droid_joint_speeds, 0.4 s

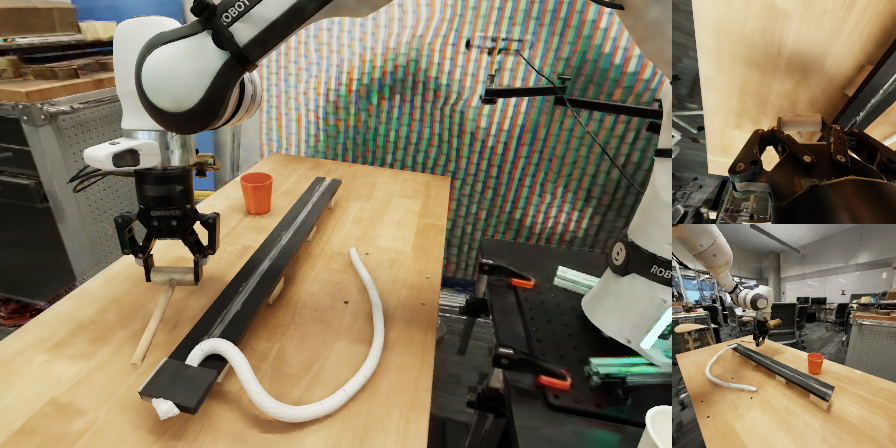R joints -3 46 15 -85 1 128 -100, 693 156 72, -6 19 -98, -95 -30 0, 64. Camera 357 557 429, 19 -86 -48, -97 -24 4

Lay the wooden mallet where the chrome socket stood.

[0.00, 0.12, 0.00, 0.04, -0.02, 0.08, -0.01, 0.71]
